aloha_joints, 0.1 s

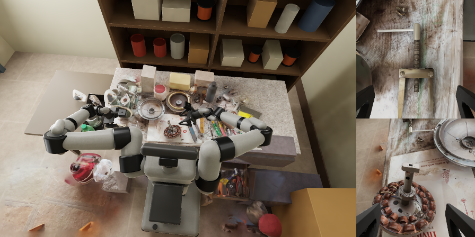R joints -62 53 -85 -100 52 -2 -45, 361 -24 141, -10 85 -51, 98 -1 -22, 64. L joints -24 107 -42 -117 19 -12 -53, 323 355 122, 2 -37 -93, -100 -1 -2, 82. Camera -199 -32 1178, 48 2 -88, 7 -100 2
[-0.415, 1.867, -0.727, -2.036, 0.337, -0.201, -0.929, 0.91, -1.083, 0.928, -1.483, -1.748, 0.913, -0.039, -0.778, 0.71]

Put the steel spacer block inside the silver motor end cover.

[-0.415, 1.867, -0.727, -2.036, 0.337, -0.201, -0.929, 0.92, -1.148, 0.810, -1.470, -1.716, 0.971, 0.170, -0.806, 0.60]
